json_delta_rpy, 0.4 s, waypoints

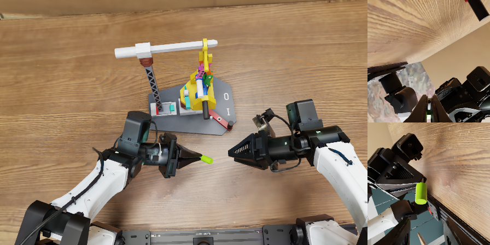R 202 -79 145, 0 89 -46, -19 -46 -87, 32. L 210 16 113, -1 -91 -41, 84 -23 49, 5. Camera 34 27 900, 33 2 -94, -4 -100 -4

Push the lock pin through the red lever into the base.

{"right": {"position": {"x": -4.7, "y": 6.0, "z": 6.4}, "rotation": {"roll": 1.9, "pitch": 0.6, "yaw": 1.1}}, "left": {"position": {"x": 0.3, "y": -0.1, "z": 0.5}, "rotation": {"roll": -0.2, "pitch": -0.2, "yaw": 0.0}, "grip": 0.00}}
